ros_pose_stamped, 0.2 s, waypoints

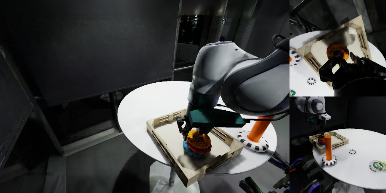R 483 242 72, 2 6 -100, 53 84 6, 39. Camera 285 553 445, 77 -42 -48, -50 -87 -4
pose: {position: {x: 0.4834, y: 0.2418, z: 0.0725}, orientation: {x: 0.278, y: 0.960, z: 0.030, w: 0.003}}
gripper: {position: 0.0395}

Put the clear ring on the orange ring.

pose: {position: {x: 0.4820, y: 0.2408, z: 0.0743}, orientation: {x: 0.279, y: 0.960, z: 0.027, w: 0.002}}
gripper: {position: 0.0401}
